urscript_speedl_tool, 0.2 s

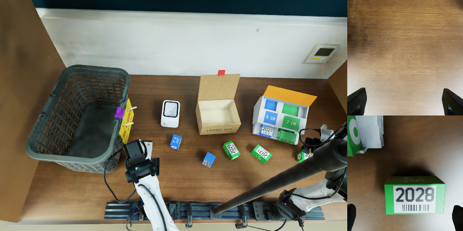R 668 852 359, 7 97 22, 96 0 -28, 95. L -84 836 285, -1 91 42, 100 0 2, 75. Camera 940, 3 84 54, 100 -4 0

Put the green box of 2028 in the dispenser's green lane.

speedl(in_tool([-0.018, 0.021, 0.001, 0.00, 0.00, 0.00]), a=5) # right
rq_move(10) # right
speedl(in_tool([0.000, 0.000, 0.000, 0.00, 0.00, 0.00]), a=5) # left
rq_move(61) # left
